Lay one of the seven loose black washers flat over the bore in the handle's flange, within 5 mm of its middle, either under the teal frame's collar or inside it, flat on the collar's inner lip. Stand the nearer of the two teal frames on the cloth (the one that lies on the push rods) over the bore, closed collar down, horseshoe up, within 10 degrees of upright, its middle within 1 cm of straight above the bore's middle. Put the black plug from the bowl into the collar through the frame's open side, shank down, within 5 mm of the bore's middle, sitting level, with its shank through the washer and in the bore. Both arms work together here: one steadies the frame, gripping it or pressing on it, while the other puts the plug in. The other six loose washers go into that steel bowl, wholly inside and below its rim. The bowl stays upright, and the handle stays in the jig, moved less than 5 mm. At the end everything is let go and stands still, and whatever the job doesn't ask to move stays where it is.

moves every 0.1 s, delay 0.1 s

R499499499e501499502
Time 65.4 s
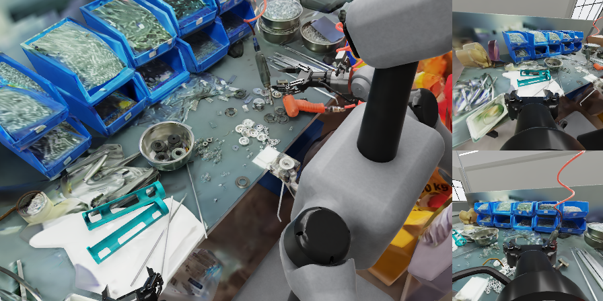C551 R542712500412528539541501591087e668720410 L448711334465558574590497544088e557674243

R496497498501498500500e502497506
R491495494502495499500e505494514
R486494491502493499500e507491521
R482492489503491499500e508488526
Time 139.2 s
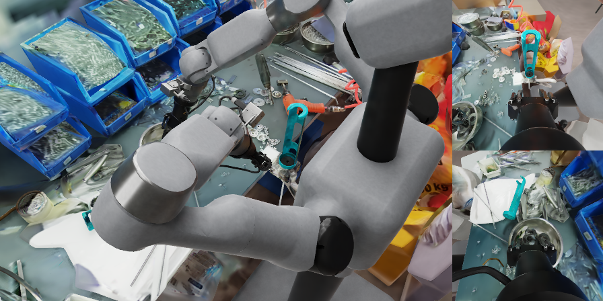C551 R457741445466588467429500571045e557622470 L530714415539585536567501426054e476603315

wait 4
R500500500500500500514
R500500500500500500512
R500500500500500500509
hold
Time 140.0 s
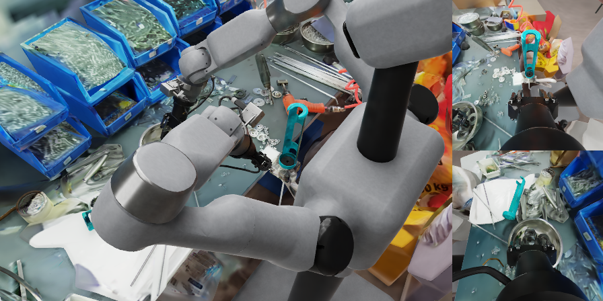C551 R457741445466588467429500571055e557622470 L530714415539585536567501426054e476603315

hold
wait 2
R505483504
R509466508
R525464524501506499500
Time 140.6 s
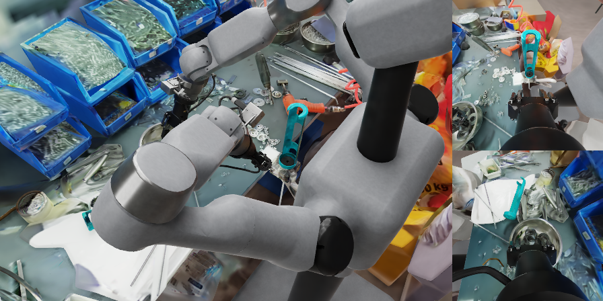C551 R458737446466588467430500571056e559620470 L530714415539585536567501426054e476603315

R542475535502512497500e547476514
R553491542502514495500e549481515
R554500540501513495500
R553507543502514495500
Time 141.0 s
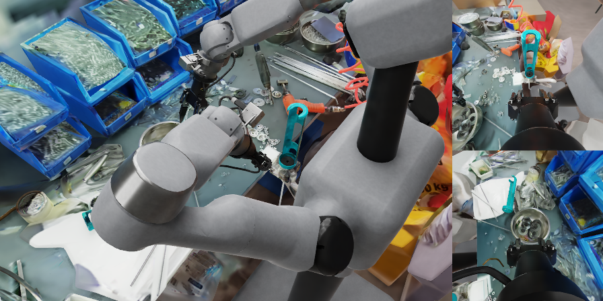C551 R474728461465590475442500582056e576611474 L530714415539585536567501426054e476603315

R550510546502515495500
R547513546502515495500e526491501
R546516549502515495500e520492499
R545518550502514496500
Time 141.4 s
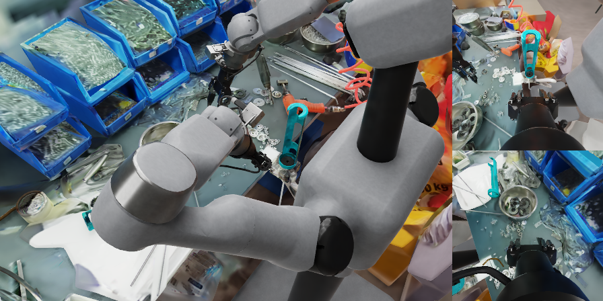C551 R493733481467593486461501592056e589608477 L530714415539585536567501426054e476603315

R544521550502513496500
R535523538501507497500e508504504
R524522528e501506504
R514514514
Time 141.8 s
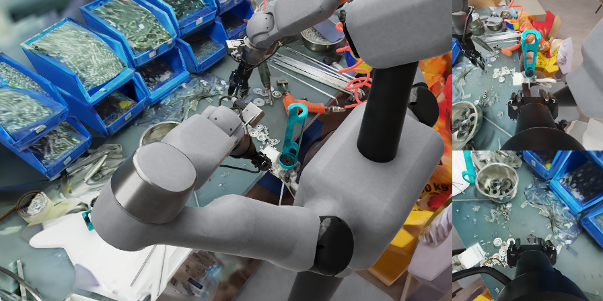C551 R508741499469595492474500597056e595609479 L530714415539585536567501426054e476603315

R506505504
hold
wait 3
R496510501
R492520501
